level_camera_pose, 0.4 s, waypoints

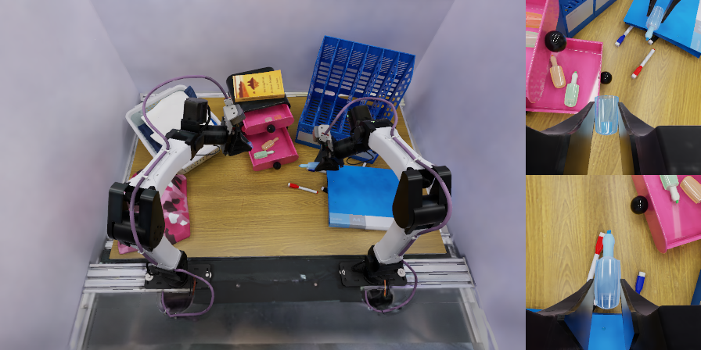R 179 819 495, -81 59 1, 1 -1 100, 26. L -49 750 527, 90 36 26, 32 -14 -94, 23. Camera 953, 0 87 48, 100 0 0
R545705374419559501501499600026 L488688382590536526532486406023

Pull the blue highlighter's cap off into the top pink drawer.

R549708371419558497497500600000 L493670404559546567581473447000
